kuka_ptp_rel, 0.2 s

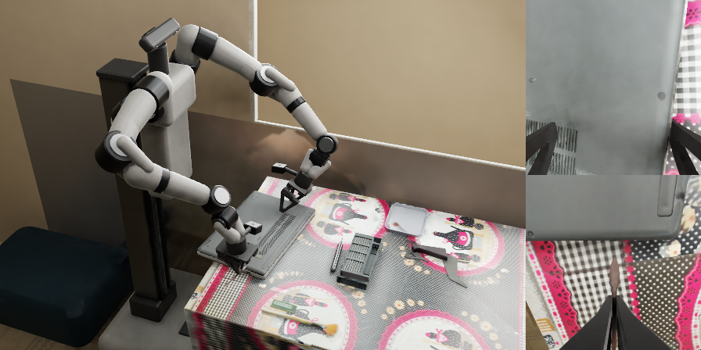R joints -48 77 -71 -115 5 32 -46, 343 -294 58, 2 9 -100, 99 -17 0, 4. L joints -64 8 -92 -37 -48 -73 -13, 372 72 35, -42 -24 -88, 6 96 -28, 90. Camera 825 -1460 1245, -27 78 -56, 94 33 0

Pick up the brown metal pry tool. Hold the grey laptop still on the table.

R: PTP_REL {A1 0.37, A2 -0.20, A3 -0.51, A4 -0.51, A5 -0.02, A6 0.68, A7 1.03}
R: GRIP(0.0)
L: GRIP(89.4)
